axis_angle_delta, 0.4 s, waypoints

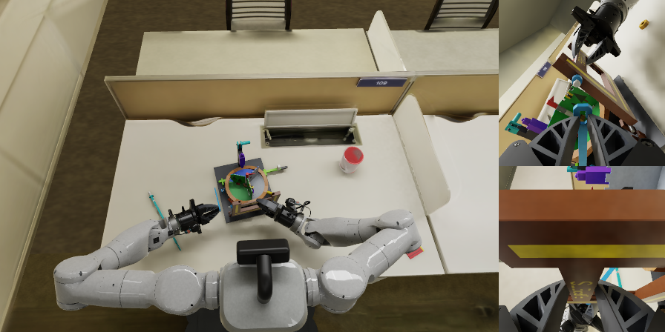R 346 -17 149, 52 85 8, 7 5 -100, 24. L 332 144 139, 41 -90 -17, -59 -12 -79, 17. Camera -106 45 1272, 48 -3 -87, -4 -100 1

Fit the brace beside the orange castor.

right position: 0.1 0.4 -0.5; rotation: 0.61 -0.76 0.23 0.3; gripper: 0.0
left position: 0.0 0.0 0.0; rotation: -0.87 0.16 0.47 0.1; gripper: 0.0
